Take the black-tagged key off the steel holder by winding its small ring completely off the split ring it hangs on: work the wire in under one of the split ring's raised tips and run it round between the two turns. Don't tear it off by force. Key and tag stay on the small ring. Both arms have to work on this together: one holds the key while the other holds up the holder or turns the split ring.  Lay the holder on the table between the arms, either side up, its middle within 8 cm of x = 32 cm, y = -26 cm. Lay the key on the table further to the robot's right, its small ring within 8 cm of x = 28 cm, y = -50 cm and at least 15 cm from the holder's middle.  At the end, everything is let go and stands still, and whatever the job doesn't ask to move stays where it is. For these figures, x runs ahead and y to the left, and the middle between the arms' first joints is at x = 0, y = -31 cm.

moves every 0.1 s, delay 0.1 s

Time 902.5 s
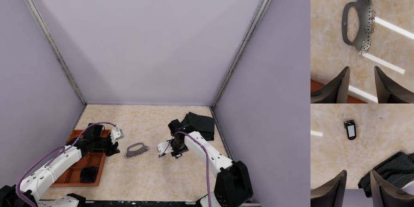C545 R541690337495599516466484593039 L452686334569566530542498409037

hold
hold
hold
hold
hold
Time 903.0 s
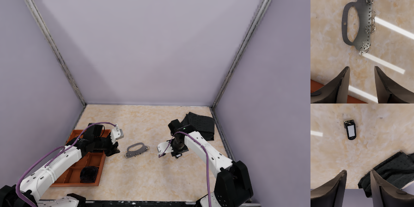C545 R541690337495599516466484593039 L452686334569566530542498409037

hold
hold
hold
hold
hold
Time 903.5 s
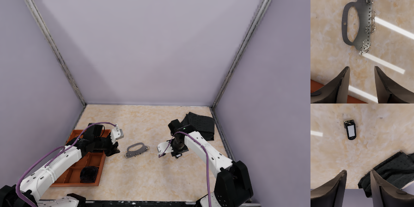C545 R541690337495599516466484593039 L452686334569566530542498409037

done
